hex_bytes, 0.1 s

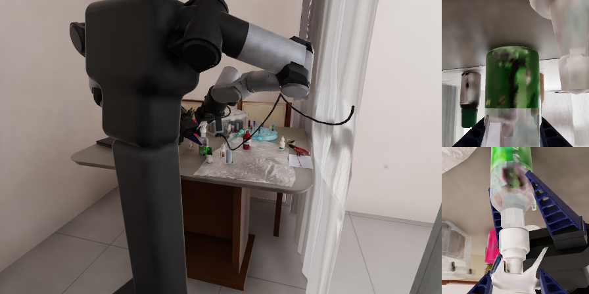R -77 294 1082, -29 72 64, -91 -1 -41, 40. L -80 385 1089, 66 58 -47, 58 0 81, 42. Camera 442, 0 35 94, 100 0 0

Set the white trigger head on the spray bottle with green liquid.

811805814800800800FFF800800800800800800FFF
